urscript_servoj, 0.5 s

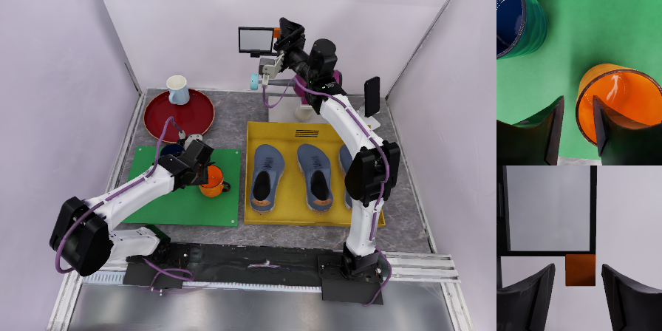R joints 22 118 112 14 -23 -95, 572 -27 426, 69 71 13, -18 0 98, 56. L joints -31 68 43 -37 -22 -34, 243 211 96, 57 10 -82, 15 -99 -1, 34. Camera -165 19 903, 50 2 -86, 7 -100 2
servoj([0.3812, 2.0629, 1.9584, 0.2372, -0.3944, -1.6567]) # right
rq_move(82) # right
servoj([-0.5401, 1.1857, 0.7490, -0.6420, -0.3901, -0.5914]) # left
rq_move(150) # left

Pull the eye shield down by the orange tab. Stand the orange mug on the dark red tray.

servoj([0.3849, 2.0629, 1.9584, 0.2277, -0.3798, -1.6567]) # right
servoj([-0.5318, 1.1811, 0.7431, -0.6406, -0.3659, -0.5840]) # left
rq_move(153) # left
